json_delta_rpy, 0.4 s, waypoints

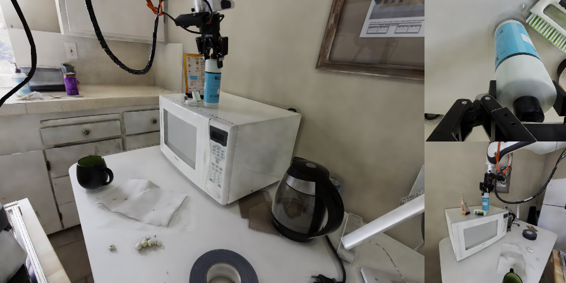R 697 26 469, 27 -2 -96, 7 100 0, 62. Camera 65 -519 502, 71 59 -38, 66 -75 8

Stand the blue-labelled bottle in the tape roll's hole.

{"arm": {"position": {"x": -18.2, "y": -19.1, "z": 32.3}, "rotation": {"roll": 0.0, "pitch": 0.3, "yaw": -0.8}, "grip": 0.25}}
